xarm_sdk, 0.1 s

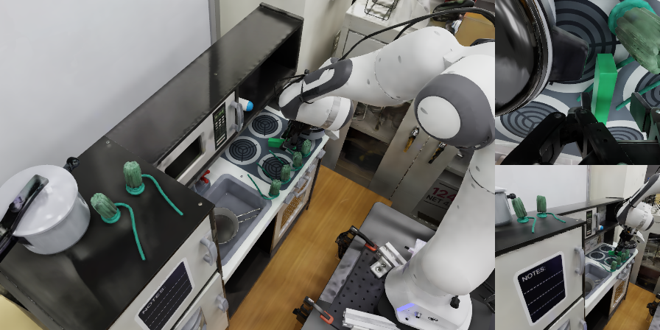R 518 -208 35, 33 13 -94, -35 94 0, 44. Camera 215 506 964, 31 -50 -81, -85 -53 0
arm.set_servo_cartesian([518.3, -207.8, 35.2, 179.8, 20.6, -159.3])
arm.set_gripper_position(426)

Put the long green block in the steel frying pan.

arm.set_servo_cartesian([524.6, -211.3, 29.9, 179.9, 20.7, -158.6])
arm.set_gripper_position(429)
